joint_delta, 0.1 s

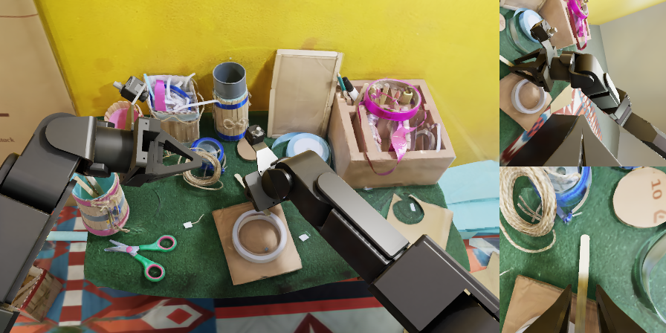R joints -45 3 46 -54 -42 -5 61, 578 4 23, 32 33 -89, 45 -88 -16, 24. L joints 48 -33 -40 77 113 5 -70, 518 109 232, 5 -92 -38, -27 -38 88, 0. Camera 184 93 738, 53 -10 -84, -10 -99 6

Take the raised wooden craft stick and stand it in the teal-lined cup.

R500500500501500500500501
